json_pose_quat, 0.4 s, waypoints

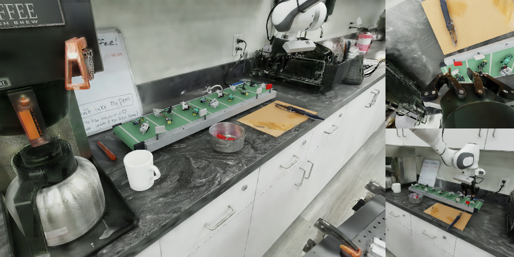R 714 -192 131, 19 -2 -98, 15 99 1, 53. Camera 46 625 425, 75 -45 -49, -52 -86 -1
{"arm": {"position": [0.714, -0.192, 0.131], "rotation": [0.096, 0.073, 0.993, -0.004], "gripper": 0.053}}

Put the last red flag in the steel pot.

{"arm": {"position": [0.714, -0.190, 0.129], "rotation": [0.102, 0.075, 0.992, -0.011]}}
